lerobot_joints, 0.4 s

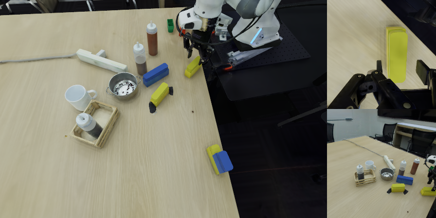R joints 32 2 -10 -169 5 172 -20, 301 115 81, 0 0 -100, -59 81 0, 56. Camera 548 592 621, -10 -44 -89, -98 21 1
{"j1.pos": 31.6, "j2.pos": 2.3, "j3.pos": -9.7, "j4.pos": -169.2, "j5.pos": 4.8, "j6.pos": 172.0, "j7.pos": -19.9, "grip.pos": 64}

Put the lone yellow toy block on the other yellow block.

{"j1.pos": 27.7, "j2.pos": 10.3, "j3.pos": -1.8, "j4.pos": -167.6, "j5.pos": 18.0, "j6.pos": 178.6, "j7.pos": -29.8, "grip.pos": 64}
